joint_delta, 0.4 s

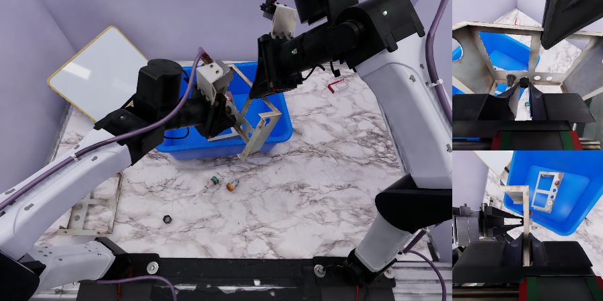R joints 32 108 133 -75 -18 16, 329 -31 318, 35 58 -74, 46 -79 -41, 11. L joints -32 79 64 -10 26 1, 313 29 238, 46 -80 -38, -82 -55 16, 20. Camera -24 32 715, 47 0 -89, 1 -100 1

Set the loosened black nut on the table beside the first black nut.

R503501501497517505489 L559535497521571050480
